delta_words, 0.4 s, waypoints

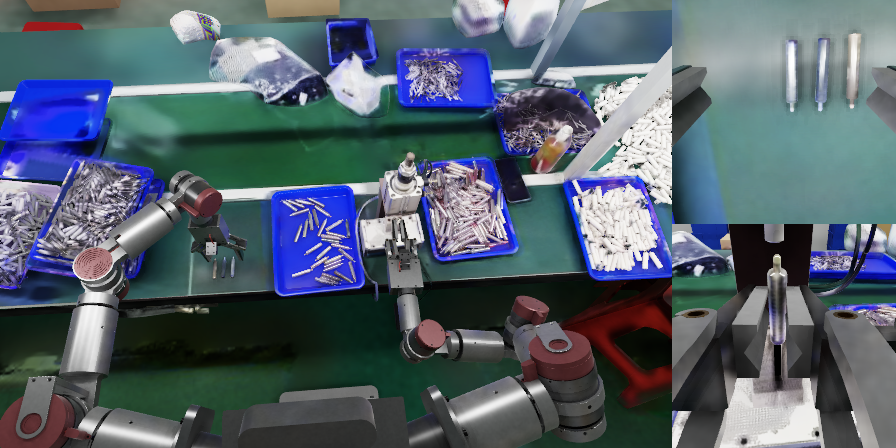R 165 1136 516, -2 19 98, 100 1 2, 9. L -325 1235 457, 7 99 -15, -100 7 -2, 81. Camera 1322, 0 91 42, 100 1 0

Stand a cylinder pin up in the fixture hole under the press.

R left 1 up 1 away 13 tipaway 0 close 9 L right 0 tipaway 0 open 1
